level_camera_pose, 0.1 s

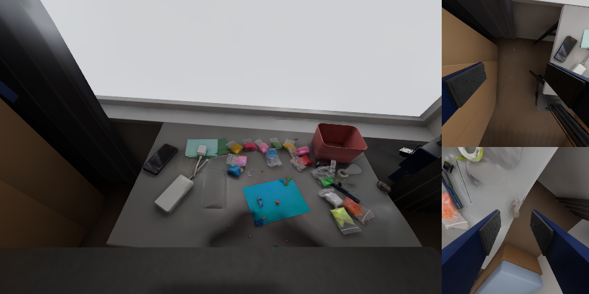R 638 553 352, 0 100 2, 89 -1 45, 43. L -596 270 413, 0 98 18, 100 0 -1, 86. Base. Head 0 49. Camera 646, 0 75 66, 100 0 0
R659638338500600502589499545043 L351567353500598518600500499086 B500500500 E500500

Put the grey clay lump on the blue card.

R659641338500600501590500544043 L351568353500598518600500500086 E500499
